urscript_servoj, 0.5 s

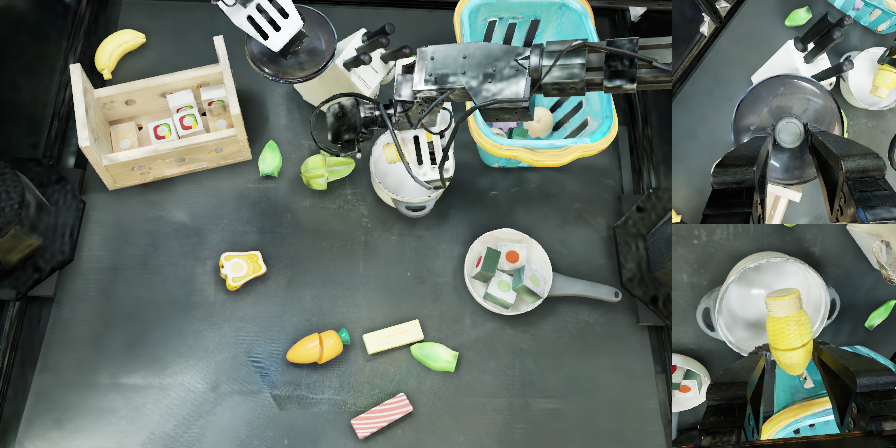R joints -11 12 10 -13 70 -14, 116 -96 94, 20 -9 -98, 97 17 18, 34. L joints 25 -4 15 9 50 -20, 202 86 201, 31 -39 -87, -77 -64 1, 27. Camera -298 15 826, 37 0 -93, 4 -100 2
servoj([-0.1902, 0.2158, 0.1714, -0.2284, 1.2283, -0.2464]) # right
rq_move(113) # right
servoj([0.4306, -0.0638, 0.2614, 0.1516, 0.8707, -0.3425]) # left
rq_move(145) # left

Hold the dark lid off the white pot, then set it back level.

servoj([-0.1927, 0.2591, 0.2066, -0.2371, 1.1523, -0.2301]) # right
rq_move(255) # right
servoj([0.4306, -0.0638, 0.2606, 0.1516, 0.8709, -0.3418]) # left
rq_move(255) # left
